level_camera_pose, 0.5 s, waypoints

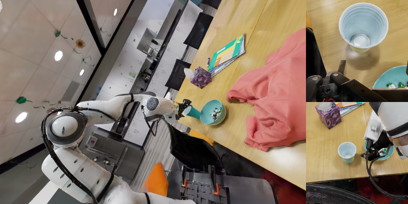R -255 412 689, -5 84 55, 100 1 9, 88. Camera 568, -40 22 89, 48 88 0
R436603422495584555600501509088

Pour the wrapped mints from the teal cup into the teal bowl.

R439592416498594534600500506088
